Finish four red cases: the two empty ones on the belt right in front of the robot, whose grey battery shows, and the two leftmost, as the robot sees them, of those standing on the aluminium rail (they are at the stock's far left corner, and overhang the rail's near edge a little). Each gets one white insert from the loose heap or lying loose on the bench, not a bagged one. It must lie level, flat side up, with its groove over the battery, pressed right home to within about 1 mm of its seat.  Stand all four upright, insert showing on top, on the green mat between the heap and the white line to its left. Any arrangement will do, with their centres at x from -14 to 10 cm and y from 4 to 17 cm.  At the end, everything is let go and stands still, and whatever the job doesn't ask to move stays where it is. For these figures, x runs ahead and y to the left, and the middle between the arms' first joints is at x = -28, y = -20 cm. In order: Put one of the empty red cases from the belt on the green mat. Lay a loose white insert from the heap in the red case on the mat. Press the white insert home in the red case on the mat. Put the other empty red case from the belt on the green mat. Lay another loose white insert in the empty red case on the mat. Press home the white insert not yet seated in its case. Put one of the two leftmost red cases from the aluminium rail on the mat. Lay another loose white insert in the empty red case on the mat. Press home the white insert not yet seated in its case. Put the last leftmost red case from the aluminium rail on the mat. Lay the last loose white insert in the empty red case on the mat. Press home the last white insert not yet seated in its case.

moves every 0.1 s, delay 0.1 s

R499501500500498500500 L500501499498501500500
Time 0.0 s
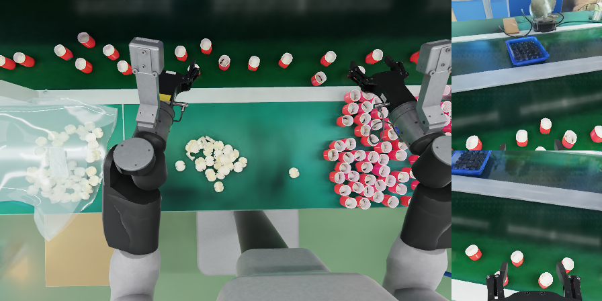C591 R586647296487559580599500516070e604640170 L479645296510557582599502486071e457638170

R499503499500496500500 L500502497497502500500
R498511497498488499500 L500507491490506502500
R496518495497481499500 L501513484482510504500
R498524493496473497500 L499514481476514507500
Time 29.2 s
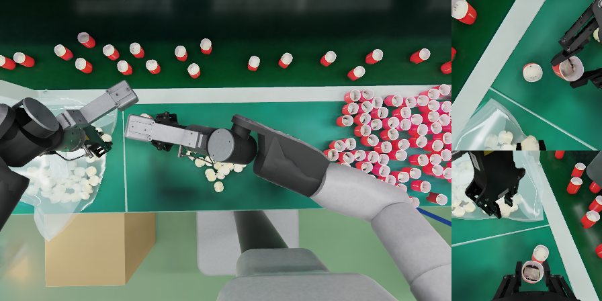C591 R458665258428567517522499597029e581629218 L431666253500600499558500419024e407570182

R485514482
R493518490e497498502
R499522497e501497505
R501523501
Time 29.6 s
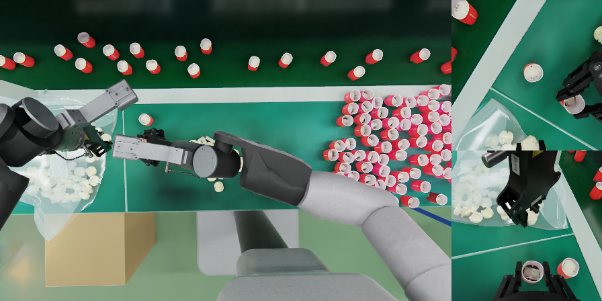C591 R452669251426566515520501598029e577630216 L431666253500600500558500419024e407570182

R501518501
R501514499
R500508498
R500505498
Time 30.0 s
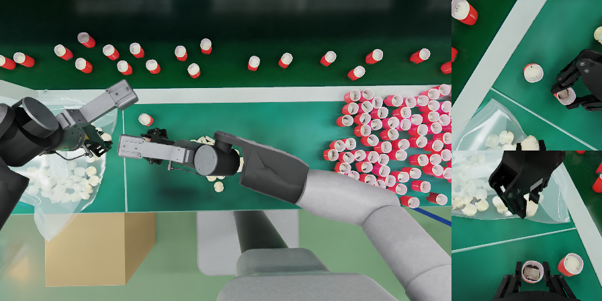C591 R452675252427567515520500598029e577629217 L431666254499600500558500419024e407570182

R500502498
R500502498e500497504
R500501498e500497504
hold
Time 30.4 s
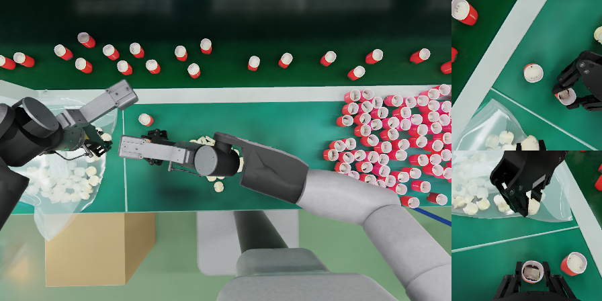C591 R452676251427567515520501598029e577629217 L431666254499600500558500419024e407570182

hold
hold
hold
R499500500500500500514
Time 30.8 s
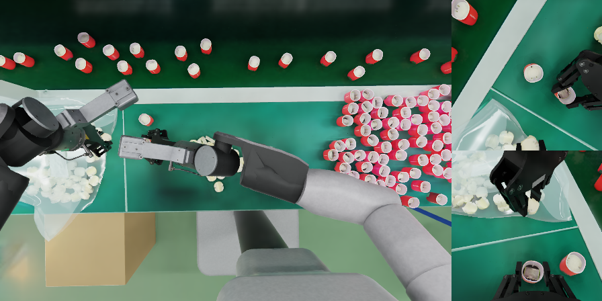C591 R452676251427567515520500598029e578629218 L431666254499600500558500419024e407570182

R500500500500499500510
R501498500500500500507
R502497500
R505488499
